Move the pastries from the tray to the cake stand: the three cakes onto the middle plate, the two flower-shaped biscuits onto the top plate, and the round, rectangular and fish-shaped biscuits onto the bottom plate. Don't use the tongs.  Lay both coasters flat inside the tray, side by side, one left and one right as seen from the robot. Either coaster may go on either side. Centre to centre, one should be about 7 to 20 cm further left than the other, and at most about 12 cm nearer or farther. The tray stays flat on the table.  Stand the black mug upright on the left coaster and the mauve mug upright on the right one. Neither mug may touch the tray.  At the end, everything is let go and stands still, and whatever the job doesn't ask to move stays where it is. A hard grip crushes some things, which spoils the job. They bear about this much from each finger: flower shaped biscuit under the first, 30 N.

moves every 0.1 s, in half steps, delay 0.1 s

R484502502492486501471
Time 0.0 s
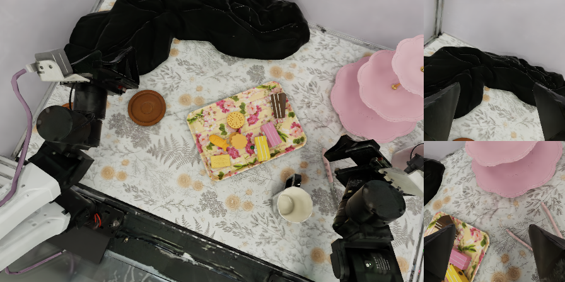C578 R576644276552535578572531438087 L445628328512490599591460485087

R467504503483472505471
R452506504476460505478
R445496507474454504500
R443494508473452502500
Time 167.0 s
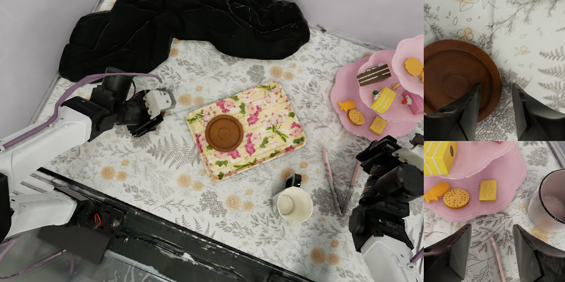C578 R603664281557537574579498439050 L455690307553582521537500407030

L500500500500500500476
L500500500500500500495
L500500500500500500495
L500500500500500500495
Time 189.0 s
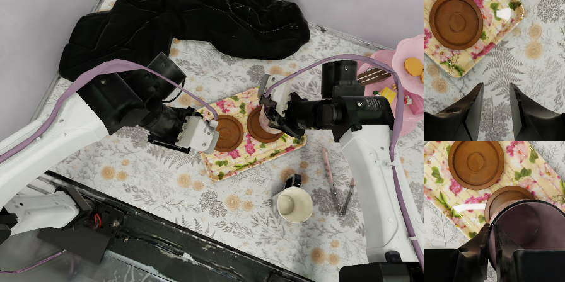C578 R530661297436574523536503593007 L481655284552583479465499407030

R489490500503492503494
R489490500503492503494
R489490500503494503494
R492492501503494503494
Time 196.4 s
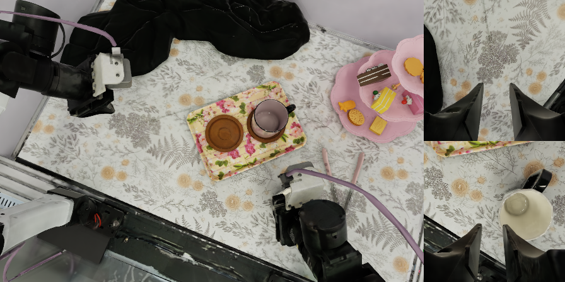C578 R532652247483582555597504524026 L445640302556582508516499401030

R520512492496508491500
R515508494497506493500
R509504496
hold
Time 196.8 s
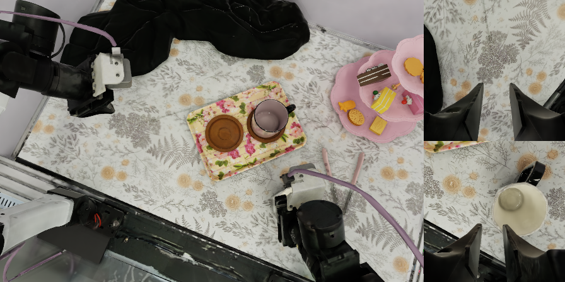C578 R535654246488583554598501520026 L445640302556582508516499401030

hold
hold
hold
R496498501
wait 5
R494522513501500502507
R492542523501500502507
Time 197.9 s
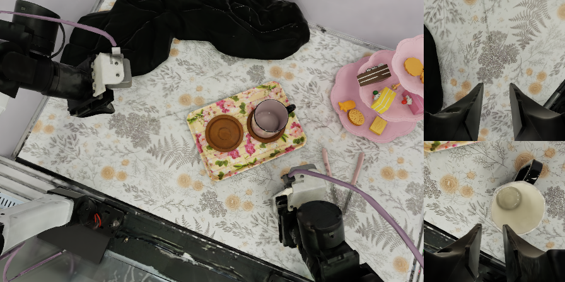C578 R535654246489583554598500519027 L445640302556582508516499401030

R492542523500500500505
R491546525
R492538529
R493532526
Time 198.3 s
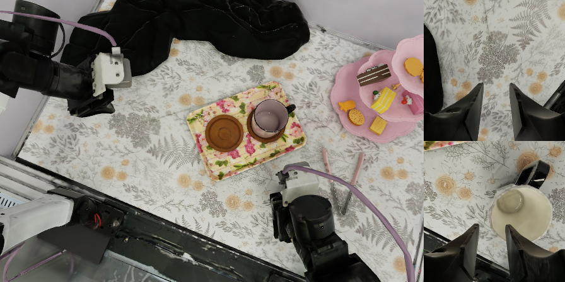C578 R535660247490584553598500520032 L445640302556582508516499401030

R495532519
R496528517
R497528514
R498520512
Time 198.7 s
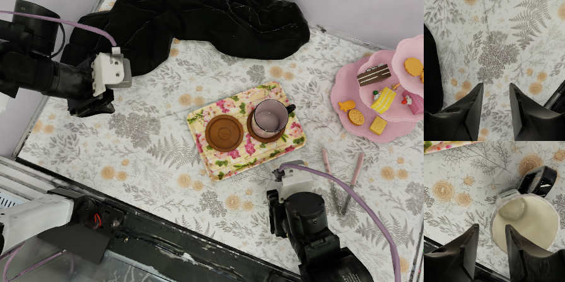C578 R534665249490584553598500520032 L445640302556582508516499401030

R498516512
R498516512
R497522510
R499526507
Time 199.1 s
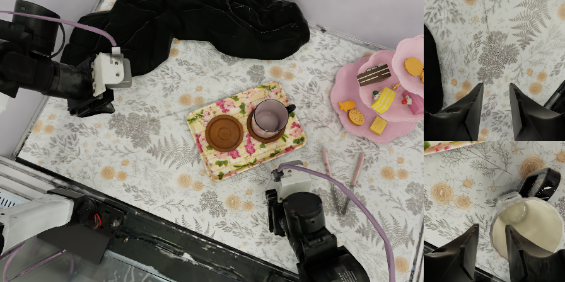C578 R534667249489584554598500520032 L445640302556582508516499401030

R499522507
R499516507
R499508509
R499506509
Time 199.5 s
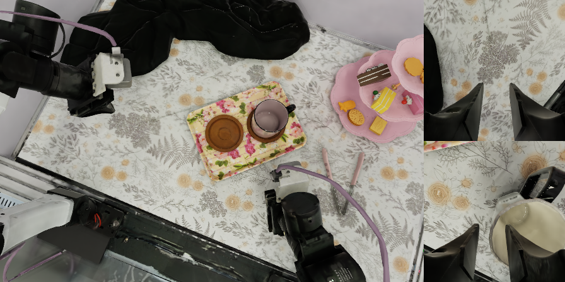C578 R534670249489584554598500520032 L445640302556582508516499401030

R499506507
R500506504
R500506504
R501504502
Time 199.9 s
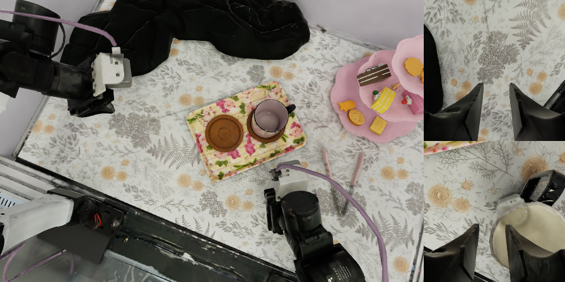C578 R534670250489583554598500520032 L445640302556582508516499401030

hold
hold
hold
hold
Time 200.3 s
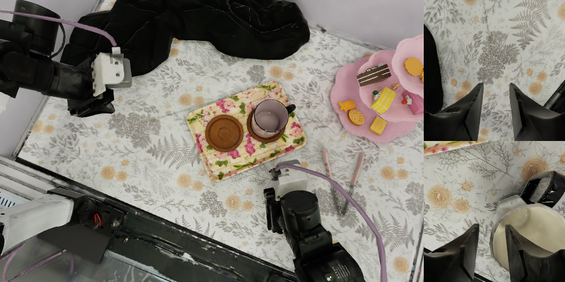C578 R534670250489583554598500520032 L445640302556582508516499401030

R500500500500498500468
R500500500500498500468
R500500500500498500479
R499502496498498501495
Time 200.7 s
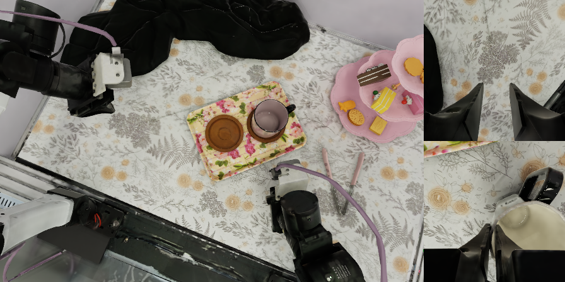C578 R534670250489583555598500520006 L445640302556582508516499401030

R499500496498498501495
R499500498498498501495
hold
hold
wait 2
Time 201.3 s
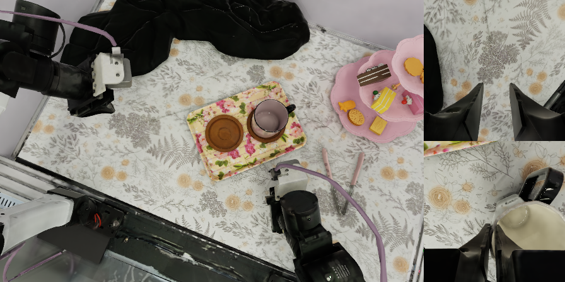C578 R534670250489583555598500520006 L445640302556582508516499401030

R501476497
R501452497
R501426497
R500402504
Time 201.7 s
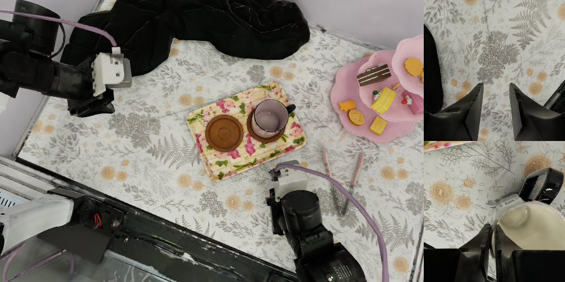C578 R533669248488585551598501521006 L445640302556582508516499401030

R498386516511500500495
R495384519511500500495
R483398517510492498495
R471410518508486499495
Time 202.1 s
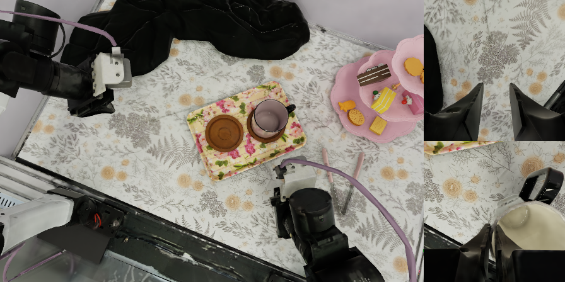C578 R533656249487585551598502522006 L445640302556582508516499401030

R451424524508474499495
R434430529508466499495
R425438539511460500495
R423442546512456502495
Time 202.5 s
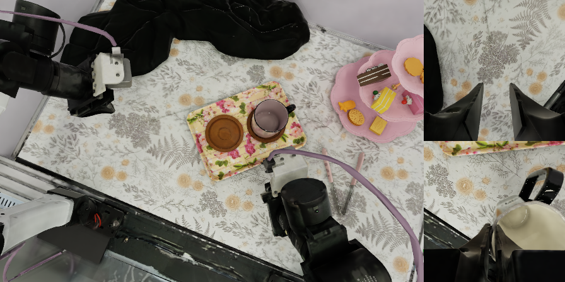C578 R526648251482586547595502532006 L445640302556582508516499401030

R429452554514452503495
R432458562514450503495
R436470571515446505495
R439476580517444506495
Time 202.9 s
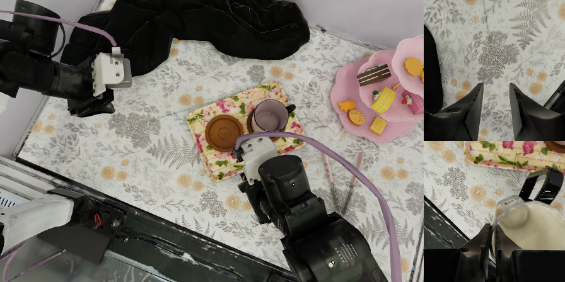C578 R517647257473587540586503551006 L445640302556582508516499401030

R442482588518442508495
R445484595521440509495
R447484603522440511495
R447484605524438512495
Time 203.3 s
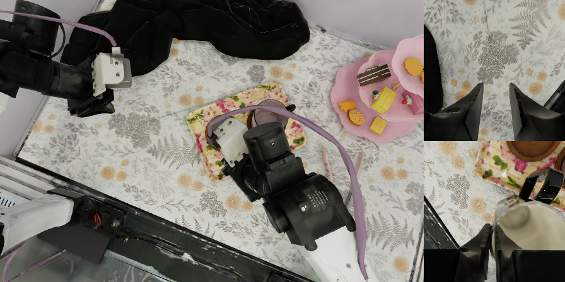C578 R510652266463589528570506572006 L445640302556582508516499401030

R447482599522440513495
R452478584522446513495
R458474568520452512495
R470468542517466510495
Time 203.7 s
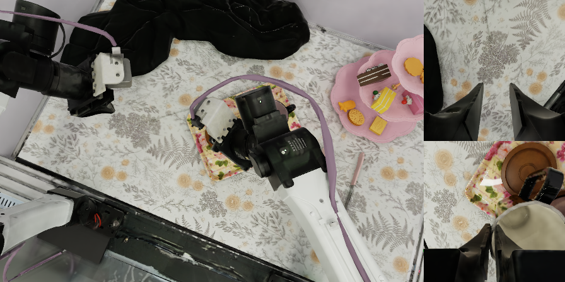C578 R505656280455587520549506587006 L445640302556582508516499401030

R475468534514472509495
R477468529513476510495
R476468531512478508495
R477470533512480508495
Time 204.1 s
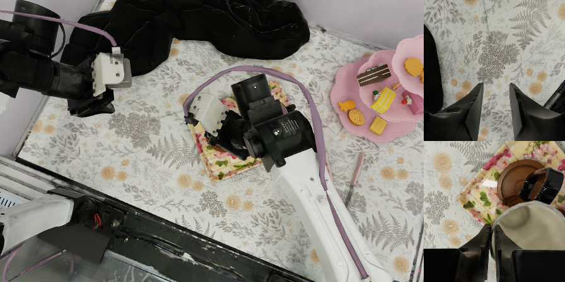C578 R502657284451586515538505592007 L445640302556582508516499401030

R480470530512482508495
R480468525512482508495
R480468525512484508495
R480466525511484511495
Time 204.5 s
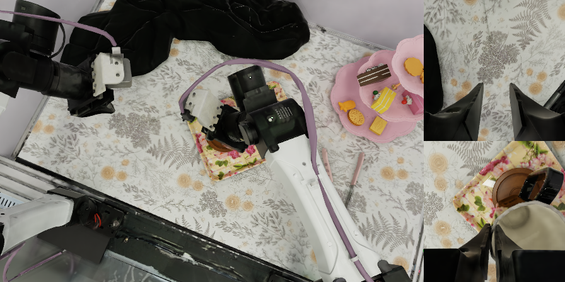C578 R501659287450586512531505595007 L445640302556582508516499401030

R482466520511488511495
R484464515511492511495
R487462510510494509495
R487460510510496509495
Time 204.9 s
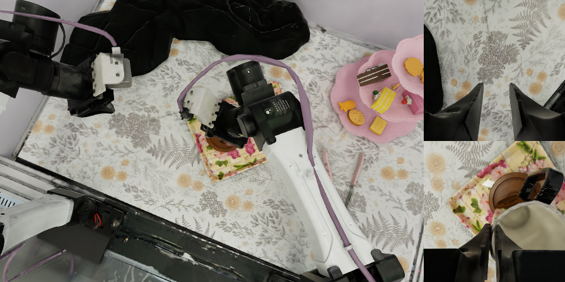C578 R500659289449586510527505596007 L445640302556582508516499401030

R487460510510496509495
R485460510510496509495
R487464512510498509495
R490476506507498508495
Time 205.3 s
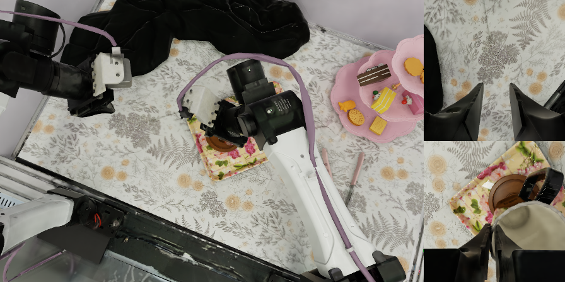C578 R499657289448585511526504597007 L445640302556582508516499401030

R494486502504498505495
R498490501
R499490503
R501492502
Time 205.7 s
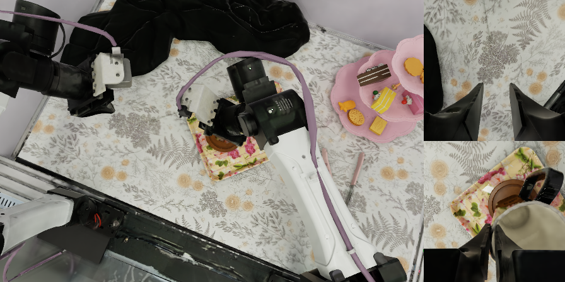C578 R498656289446584511525504597007 L445640302556582508516499401030

R501492502
R501492502
R501492502
R501492502
R502494499
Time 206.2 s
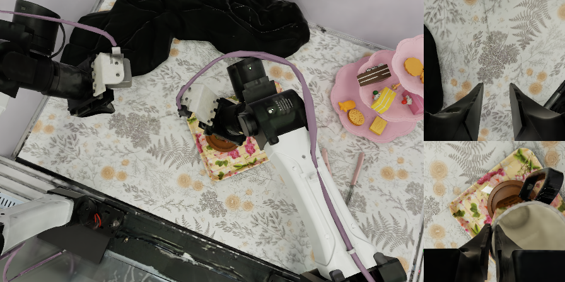C578 R498655290446583511525503597007 L445640302556582508516499401030

R502494499
R502494499
hold
hold
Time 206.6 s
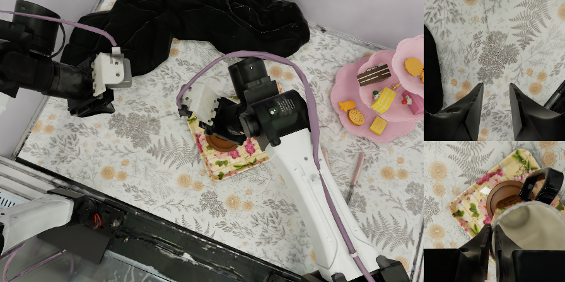C578 R498654290445583512525502597007 L445640302556582508516499401030

R499506498
R499506498
R500506500
R499506498
R499506498
R499526498
R497544499
R497548499
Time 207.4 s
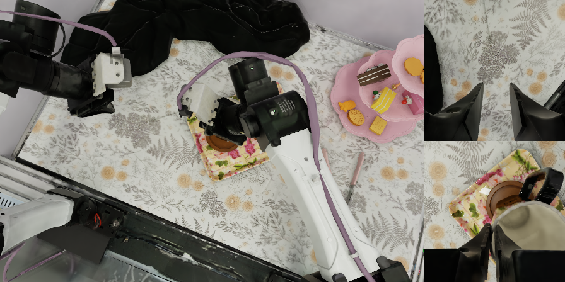C578 R498656290445583512525502597007 L445640302556582508516499401030

R496542501
R494528507
R493522509507500501495
R494518507
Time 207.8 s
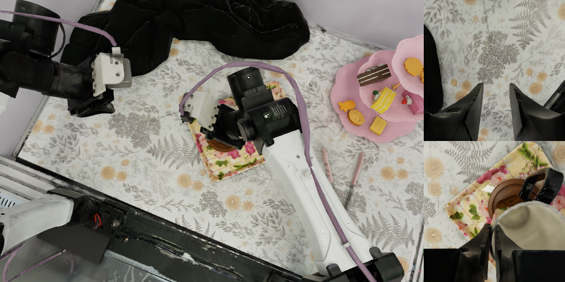C578 R499663289446584510525504597007 L445640302556582508516499401030

R493508505
R493504505
R495504504
R496508501
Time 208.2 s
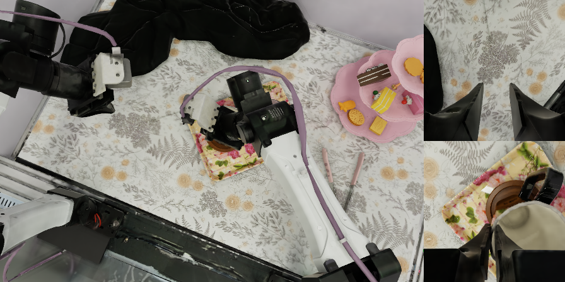C578 R498666290446583511525503597007 L445640302556582508516499401030

R496512500
R496508500
R496502500
hold
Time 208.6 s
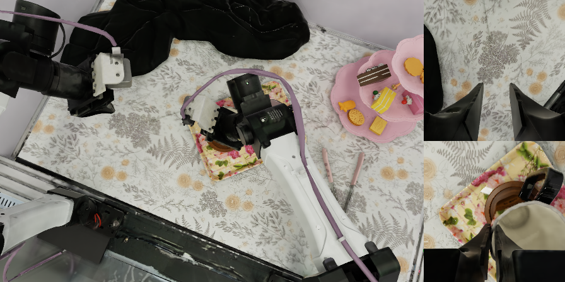C578 R498668290446583512525502597007 L445640302556582508516499401030

R497500497
hold
hold
R499498498499502498521
R499494498499502498521
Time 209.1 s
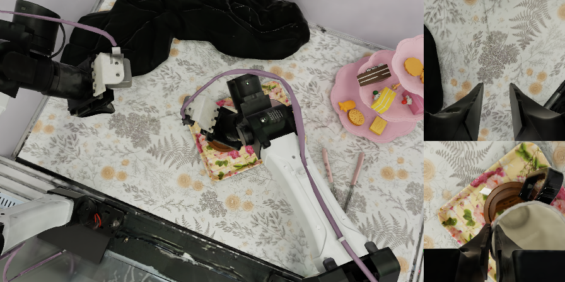C578 R498668290445583513525502597007 L445640302556582508516499401030

R501470497499502498519
R502454495495502498500
R508442493492502497500
R516438487488504496500
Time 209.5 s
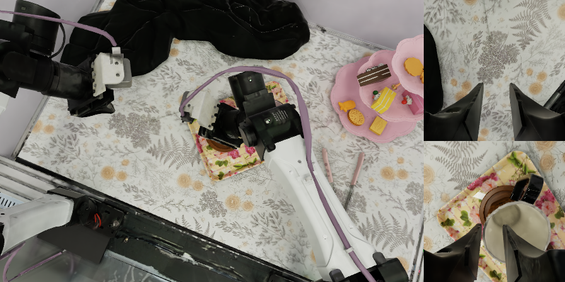C578 R497660292444581518525496597026 L445640302556582508516499401030

R538454481483508496500
R551466477481512497500
R574480481481518501500
R587482487483522505500
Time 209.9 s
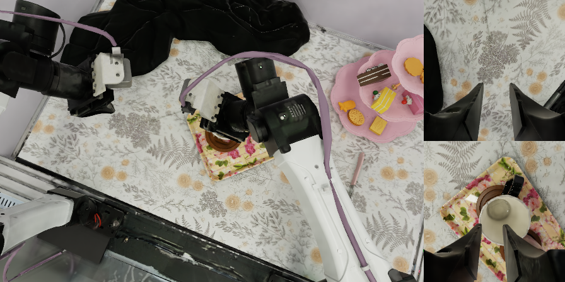C578 R500649293443580521527494596026 L445640302556582508516499401030

R590482492486522508500
R587486491486522508500
R582492491484520509500
R578498490483520511500
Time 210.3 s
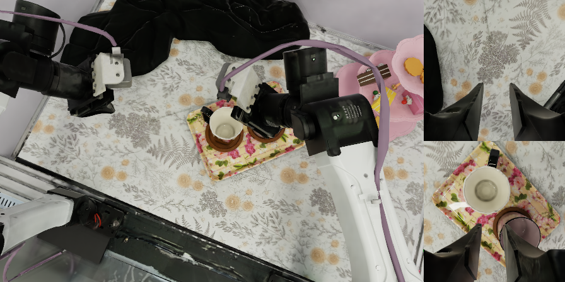C578 R514641295443576530539493592026 L445640302556582508516499401030

R553510487481514507500
R547508488484512509500
R540504488486510508500
R543502489486512508500
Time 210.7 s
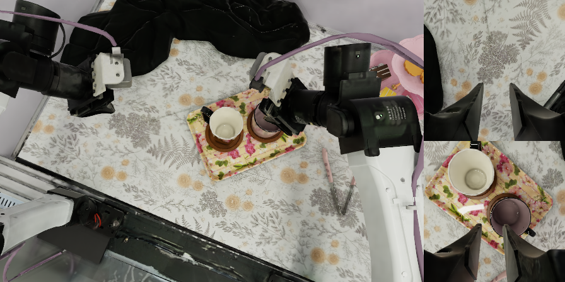C578 R524638296443574535547495588026 L445640302556582508516499401030

R534506488485510506500
R531506492487508505500
R522506491487506505500
R522506491488506507500
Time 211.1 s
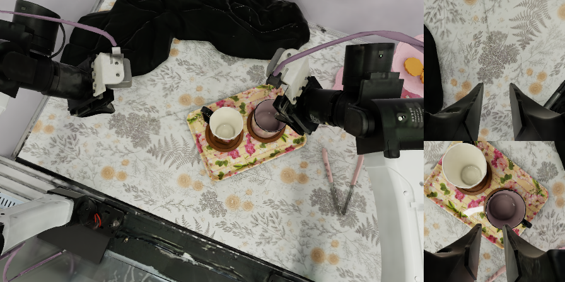C578 R530636297443573538551496586026 L445640302556582508516499401030

R525508492487508505500
R522508491487506505500
R518508491487506505500
R516508491487506505500
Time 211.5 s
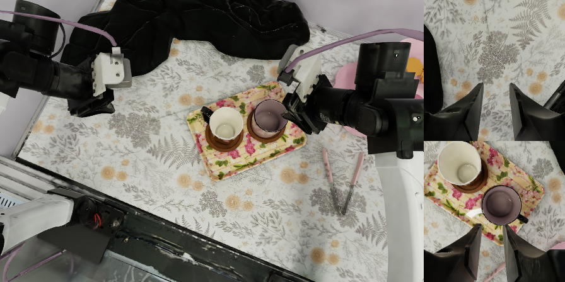C578 R533634297443572540553496584026 L445640302556582508516499401030

R516510491487506505500
R513512490487504505500
R507514491487504505500
R504516490486502503500
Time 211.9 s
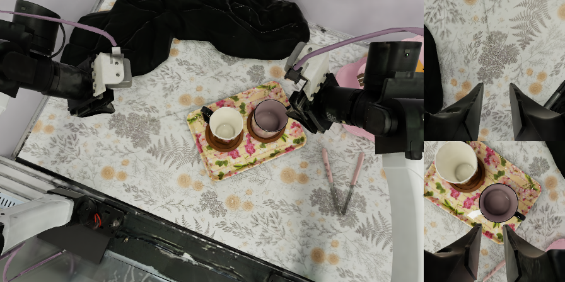C578 R535633297443571541555496583026 L445640302556582508516499401030

R502516488486502503500
R501516491486502503500
R501518491486502503500
R501518493488502503500
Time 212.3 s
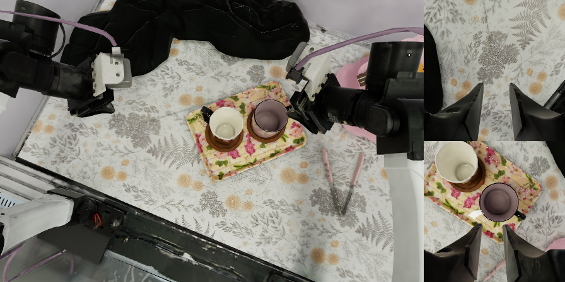C578 R535633297443571541555496583026 L445640302556582508516499401030

R502520495488502503500
R501520497490502502500
R501518502492500501500
R500516504
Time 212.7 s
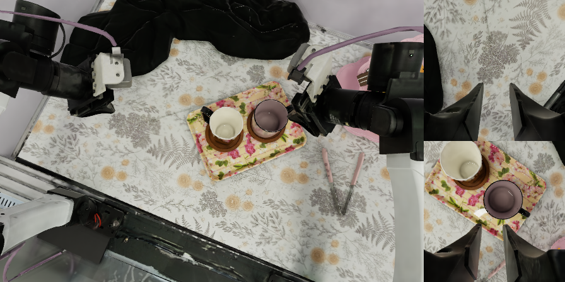C578 R536633295442572539556499583026 L445640302556582508516499401030

R500512504
R501508502
hold
hold
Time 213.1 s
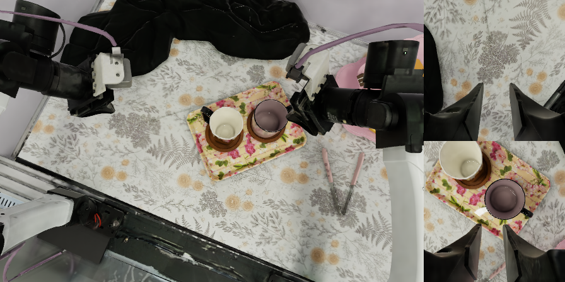C578 R536635296442573537556502583026 L445640302556582508516499401030

hold
hold
hold
hold
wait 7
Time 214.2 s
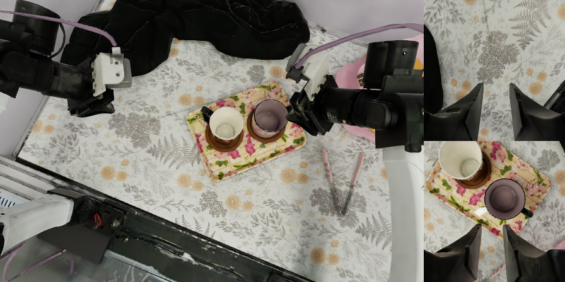C578 R536636296442573537556502583026 L445640302556582508516499401030

done
